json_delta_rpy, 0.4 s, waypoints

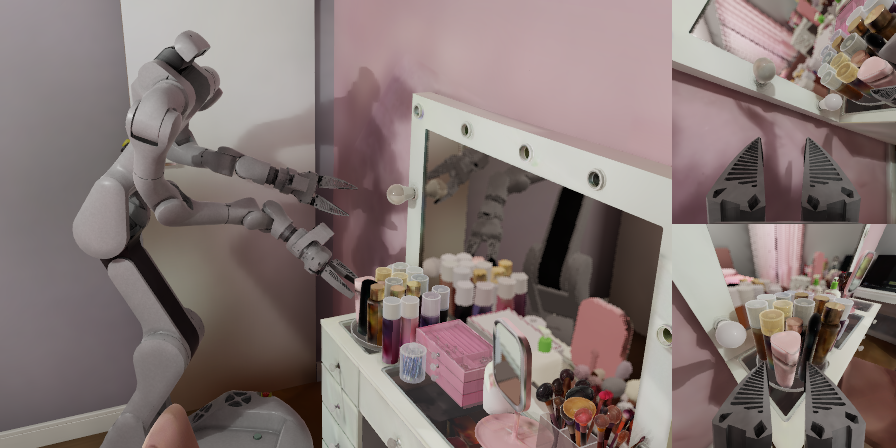R 452 54 121, 79 -23 -57, -28 -96 1, 67. L 418 260 326, 93 15 -34, -26 -38 -89, 78. Camera 591 -1830 1013, -10 93 -34, 99 10 0

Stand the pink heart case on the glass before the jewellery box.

{"right": {"position": {"x": 31.8, "y": -7.8, "z": -26.1}, "rotation": {"roll": 0.2, "pitch": 0.0, "yaw": 0.0}, "grip": 0.55}, "left": {"rotation": {"roll": 0.0, "pitch": 0.1, "yaw": 0.0}, "grip": 0.67}}
